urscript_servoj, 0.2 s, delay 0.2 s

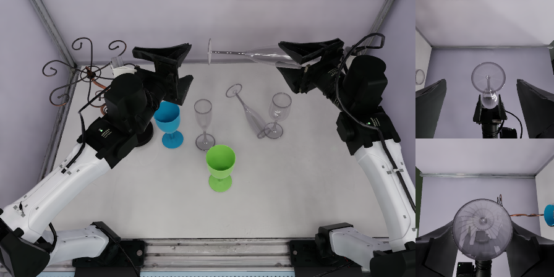R joints 10 64 68 -7 -20 88, 340 -159 439, 88 48 -3, -1 -3 -100, 51. L joints -38 68 67 -2 -18 -89, 331 69 427, 94 -35 -3, 2 -3 100, 90. Camera -184 2 958, 51 2 -86, 0 -100 -3
servoj([0.1659, 1.1093, 1.1946, -0.1267, -0.3430, 1.5404]) # right
rq_move(111) # right
servoj([-0.6683, 1.1825, 1.1757, -0.0314, -0.3057, -1.5559]) # left
rq_move(1) # left

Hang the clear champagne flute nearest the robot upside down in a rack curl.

servoj([0.1792, 1.1086, 1.1550, -0.0830, -0.3131, 1.5706]) # right
rq_move(144) # right
servoj([-0.6690, 1.1846, 1.1769, -0.0196, -0.2900, -1.5626]) # left
